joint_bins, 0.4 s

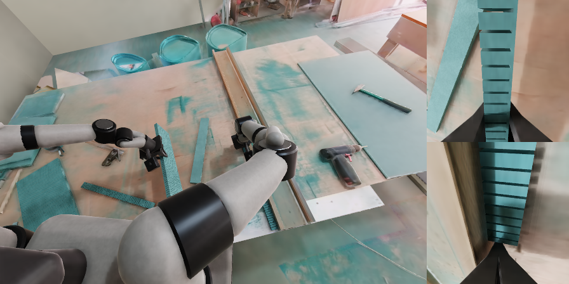R joints -60 36 -81 -63 -97 -41 -15, 491 -283 4, 28 -15 -95, -27 94 -22, 0. L joints -79 54 -95 -110 -18 -14 -42, 341 76 125, 3 -30 -95, -43 86 -28, 16. Camera 41 -221 733, 53 12 -84, 8 -99 -9

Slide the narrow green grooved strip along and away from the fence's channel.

126 140 121 112 134 133 122 0 124 134 127 132 130 118 121 5
